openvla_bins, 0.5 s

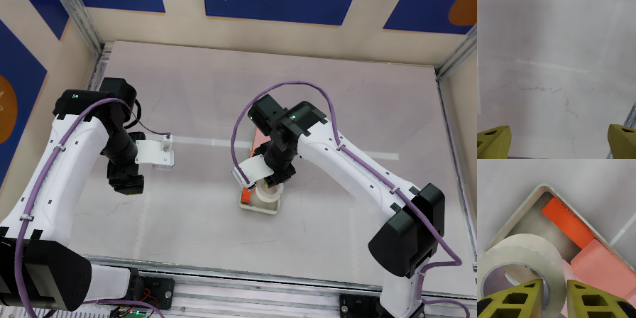R 66 46 739, -21 48 85, -51 -80 32, 15. L -234 28 683, 0 44 90, 11 89 -43, 71. Camera 802, 1 -39 -92

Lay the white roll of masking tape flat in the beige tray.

128 130 132 127 128 126 0 128 128 128 128 128 128 196
